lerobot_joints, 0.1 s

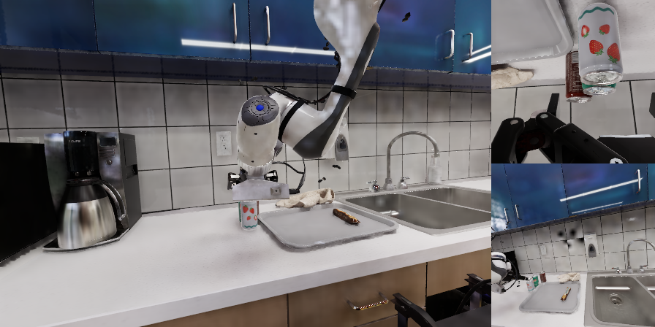R joints 21 12 11 -132 -102 146 129, 558 266 142, 77 -13 -62, 17 99 0, 87. Camera -58 426 282, 97 -23 -7, -23 -97 -4
{"j1.pos": 21.1, "j2.pos": 12.0, "j3.pos": 10.9, "j4.pos": -131.8, "j5.pos": -102.2, "j6.pos": 146.2, "j7.pos": 129.4, "grip.pos": 100}

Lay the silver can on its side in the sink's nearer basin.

{"j1.pos": 22.5, "j2.pos": 15.7, "j3.pos": 11.4, "j4.pos": -129.6, "j5.pos": -106.0, "j6.pos": 142.3, "j7.pos": 133.8, "grip.pos": 100}
